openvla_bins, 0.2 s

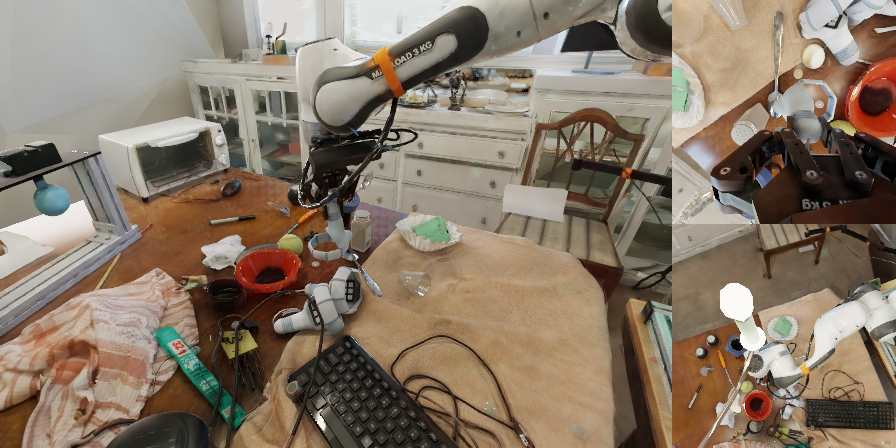R -7 -27 762, 8 85 53, -93 26 -27, 34. Camera 516, -1 -86 -51

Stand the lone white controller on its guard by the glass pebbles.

128 135 132 128 128 128 0
